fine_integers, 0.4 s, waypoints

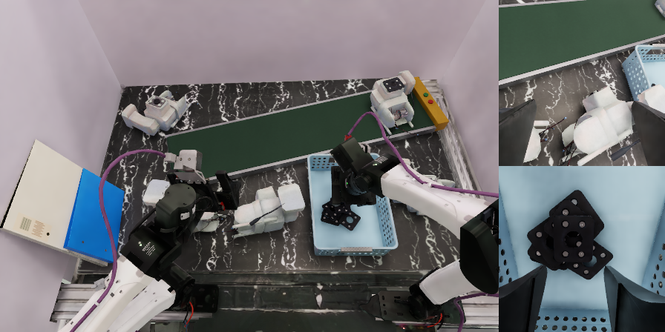R 259 -138 77, 38 3 -92, 4 -100 -1, 56. L 223 195 231, 92 -27 -28, -18 -93 31, 92. Camera -182 65 968, 52 7 -85, 5 -100 -5
25858,-13826,7652,-30602,-539,-6121,5642,22290,19504,23128,22603,512,16116,9200

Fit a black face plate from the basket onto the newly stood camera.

26064,-14141,7066,-30770,-380,-6589,5568,22294,19507,23157,22596,506,16127,9200
